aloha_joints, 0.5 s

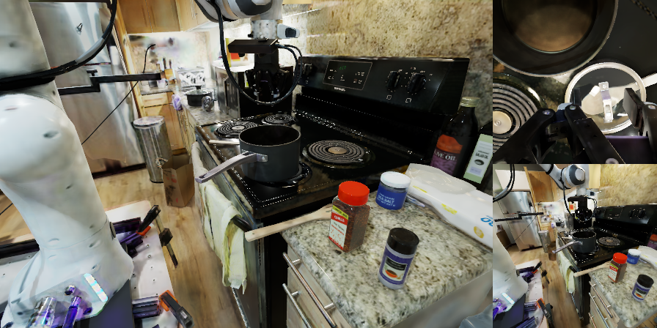R joints 12 1 4 -116 2 119 -9, 536 170 195, 0 4 -100, -44 90 3, 46. Camera 138 -474 361, 39 80 -45, 88 -46 -6
[0.216, 0.020, 0.076, -2.030, 0.036, 2.077, -0.165, 0.53]

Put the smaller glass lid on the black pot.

[0.270, 0.280, 0.115, -1.803, -0.037, 2.096, -0.203, 0.52]
